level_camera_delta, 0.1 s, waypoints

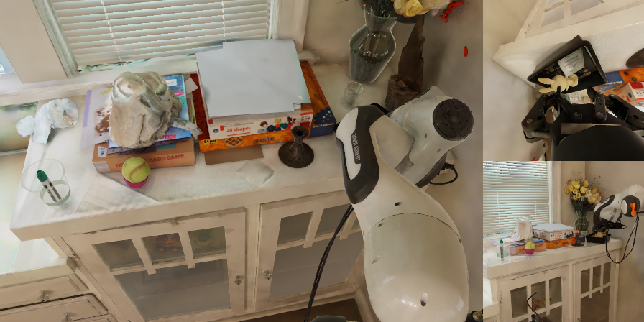R 350 673 646, 3 74 67, -100 -1 6, 69. Camera 757, 0 78 63, 100 0 0

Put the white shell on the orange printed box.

R499499489507527506501
